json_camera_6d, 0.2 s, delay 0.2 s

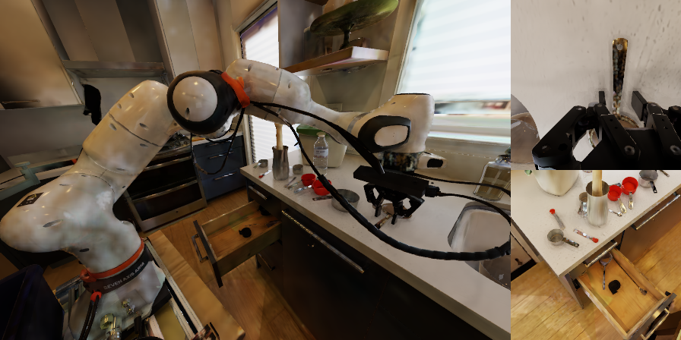R 402 145 490, 12 93 35, -49 -25 83, 40. Camera 379, -9 -91 -40
{"arm": {"position": [0.402, 0.145, 0.490], "rotation": [-0.864, 0.269, -0.426, -0.490, -0.252, 0.834], "gripper": 0.040}}

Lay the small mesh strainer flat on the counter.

{"arm": {"position": [0.390, 0.085, 0.460], "rotation": [-0.860, 0.272, -0.433, -0.497, -0.249, 0.831], "gripper": 0.042}}
